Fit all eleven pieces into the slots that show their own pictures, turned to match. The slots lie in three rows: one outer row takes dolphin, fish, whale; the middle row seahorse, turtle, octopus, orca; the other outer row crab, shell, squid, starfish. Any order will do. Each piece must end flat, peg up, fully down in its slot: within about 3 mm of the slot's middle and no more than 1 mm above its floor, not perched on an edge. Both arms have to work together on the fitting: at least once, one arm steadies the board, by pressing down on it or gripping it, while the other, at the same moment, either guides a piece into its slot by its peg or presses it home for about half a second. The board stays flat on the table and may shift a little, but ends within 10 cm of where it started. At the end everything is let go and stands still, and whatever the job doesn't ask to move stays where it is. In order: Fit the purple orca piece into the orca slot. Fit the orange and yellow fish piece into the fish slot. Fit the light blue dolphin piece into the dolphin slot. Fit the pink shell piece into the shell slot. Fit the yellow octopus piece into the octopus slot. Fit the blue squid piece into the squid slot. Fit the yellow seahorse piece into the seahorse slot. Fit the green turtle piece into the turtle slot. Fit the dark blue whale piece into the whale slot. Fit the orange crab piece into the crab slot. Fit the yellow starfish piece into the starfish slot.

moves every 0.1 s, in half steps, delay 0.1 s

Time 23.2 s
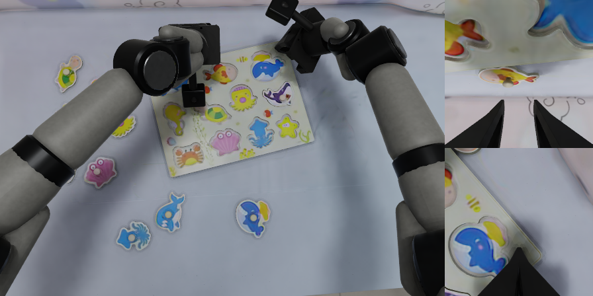C582 R538648321455586523545500589000e562567227 L492641323496582557400500493031e442569230

L506496500
L504498500
hold
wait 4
L508506502
L516512505
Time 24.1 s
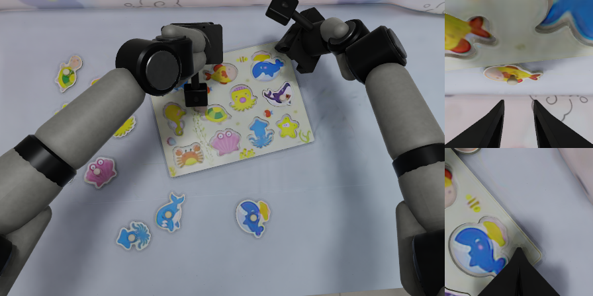C582 R538648321455586523545500589000e562567227 L494641323496582558400500494031e443569230

L518518503
L510522499
L502520500
L500518500
L502514502
